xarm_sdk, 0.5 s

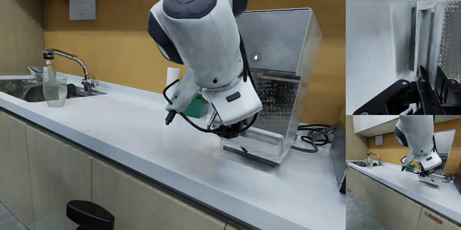R 556 -384 121, 76 -9 -65, 64 -6 76, 11. Camera 58 -500 268, 82 51 -27, 55 -83 9
arm.set_servo_cartesian([555.9, -383.8, 120.9, 130.3, 0.7, 84.0])
arm.set_gripper_position(116)

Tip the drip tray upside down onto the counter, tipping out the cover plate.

arm.set_servo_cartesian([553.3, -376.8, 120.4, 130.1, -0.1, 84.9])
arm.set_gripper_position(0)
